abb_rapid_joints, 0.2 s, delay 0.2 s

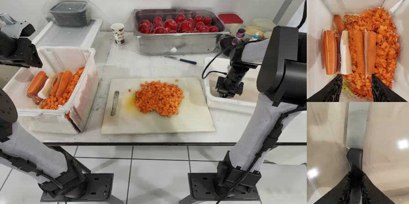R joints -14 113 75 -46 2 8, 363 -330 22, 9 -6 -99, -40 -92 2, 15. L joints 31 92 97 -75 13 31, 317 382 243, 39 -3 -92, -3 -100 1, 42. Camera -82 -2 562, 61 -1 -79, -1 -100 1
T_ROB_R: MoveAbsJ [-14.5,112.8,74.8,-45.8,1.6,8.4], vmax, fine, tool0;
T_ROB_R: g_MoveTo 15.2;
T_ROB_L: MoveAbsJ [31.5,92.4,97.2,-75.1,13.4,30.5], vmax, fine, tool0;
T_ROB_L: g_MoveTo 41.5;

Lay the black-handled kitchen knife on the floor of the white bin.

T_ROB_R: MoveAbsJ [-14.9,113.2,74.8,-44.6,1.2,8.5], vmax, fine, tool0;
T_ROB_R: g_MoveTo 0.0;
T_ROB_L: g_MoveTo 41.9;
